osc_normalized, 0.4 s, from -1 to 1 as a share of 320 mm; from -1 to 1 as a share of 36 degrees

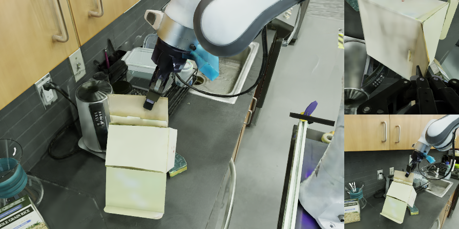R 474 75 351, 30 24 -92, -23 96 18, 3. Camera 241 528 801, 26 -67 -69, -93 -36 0

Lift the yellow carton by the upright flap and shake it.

[0.015, -0.061, -0.115, 0.505, 0.125, -0.010, 0.99]
